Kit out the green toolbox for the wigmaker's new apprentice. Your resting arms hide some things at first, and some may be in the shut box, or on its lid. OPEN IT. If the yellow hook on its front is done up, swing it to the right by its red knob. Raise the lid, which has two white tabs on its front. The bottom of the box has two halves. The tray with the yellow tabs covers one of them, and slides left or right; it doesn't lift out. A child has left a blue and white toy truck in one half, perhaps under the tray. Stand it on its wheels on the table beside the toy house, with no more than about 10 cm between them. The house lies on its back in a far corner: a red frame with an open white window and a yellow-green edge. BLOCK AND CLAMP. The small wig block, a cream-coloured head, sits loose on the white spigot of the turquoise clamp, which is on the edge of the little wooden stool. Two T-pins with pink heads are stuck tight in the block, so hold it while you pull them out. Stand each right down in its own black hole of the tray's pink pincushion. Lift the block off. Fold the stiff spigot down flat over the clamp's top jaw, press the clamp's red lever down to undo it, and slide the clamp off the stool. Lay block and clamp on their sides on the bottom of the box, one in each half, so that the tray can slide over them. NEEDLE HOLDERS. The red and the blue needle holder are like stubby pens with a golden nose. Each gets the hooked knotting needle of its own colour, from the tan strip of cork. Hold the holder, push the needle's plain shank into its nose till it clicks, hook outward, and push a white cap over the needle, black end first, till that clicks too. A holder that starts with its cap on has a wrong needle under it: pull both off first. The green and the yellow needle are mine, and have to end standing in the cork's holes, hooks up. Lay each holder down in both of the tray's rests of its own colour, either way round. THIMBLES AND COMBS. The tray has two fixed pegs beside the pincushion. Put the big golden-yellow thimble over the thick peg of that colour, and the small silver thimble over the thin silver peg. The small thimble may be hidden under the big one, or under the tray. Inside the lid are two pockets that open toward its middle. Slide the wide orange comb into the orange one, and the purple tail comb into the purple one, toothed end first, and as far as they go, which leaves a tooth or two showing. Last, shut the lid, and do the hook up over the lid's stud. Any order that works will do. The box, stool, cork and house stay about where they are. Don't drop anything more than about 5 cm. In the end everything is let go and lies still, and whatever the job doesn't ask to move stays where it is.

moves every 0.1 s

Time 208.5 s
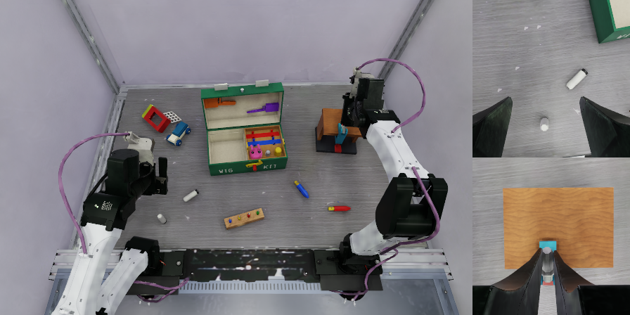C560 R589694398509569572599498490012 L436686340505565575600499495071

R500524508473500504500
R499525505474500504500
R499526502474501504500
R499525500476501503500
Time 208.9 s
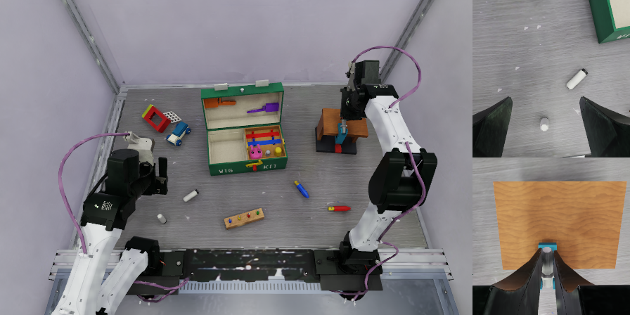C560 R590697400507585552600498491012 L436686340505565575600499495071

R498525498477501503500
R498524496480501503500
R498524494482501503500
R498521494487501503500
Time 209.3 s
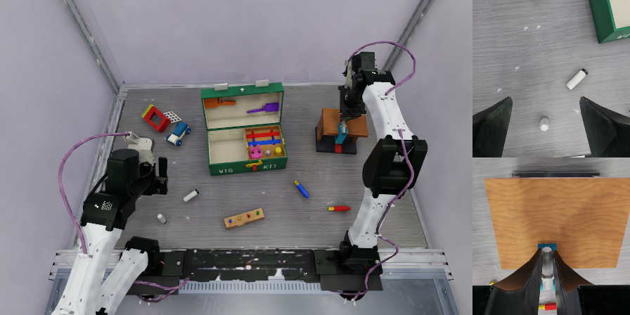C560 R590700401506592539600498491012 L436686340505565575600499495071

R498519494490501502500
R498518494492501502500
R498518494492501502500
R498518494492501502500
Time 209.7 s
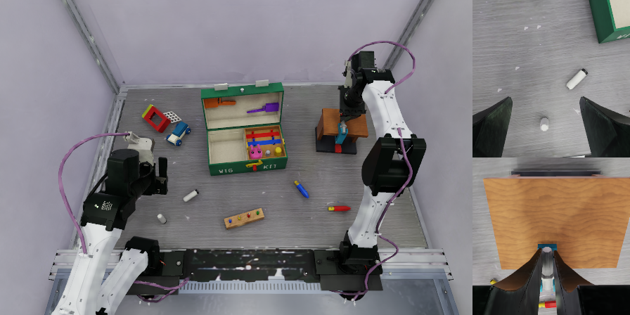C560 R590700401505592538600498491012 L436686340505565575600499495071

R498517494493501502500
R498517494493501502500
R498516494494501502500
R498516494494501502500
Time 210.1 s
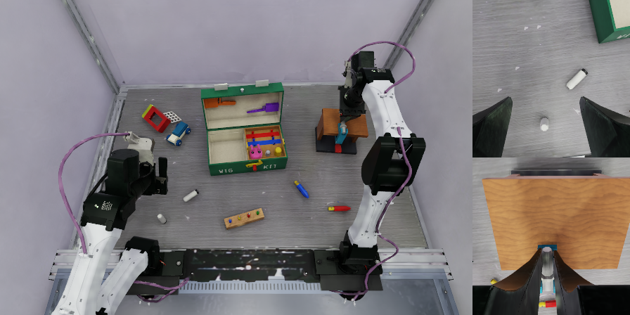C560 R590701401505593537600498491012 L436686340505565575600499495071

R498515494494501501500
R498514494494501501500
R498513494494501501500
R499512494495501501500
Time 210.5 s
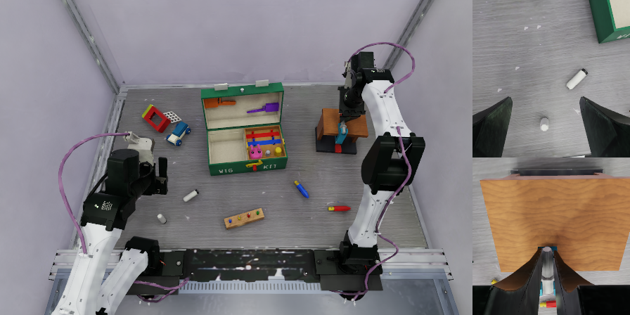C560 R590702401505593536600499490012 L436686340505565575600499495071

R499511494495500501500
R499511493495500501500
R499511494495500501500
R498511494495500501500
R498511494495500501500
R498511494495500501500
R499510494495500501500
R499510494495500501500
R499511494495500501500
R498510494495500501500
R498505496495500501490
R499500499495500502490
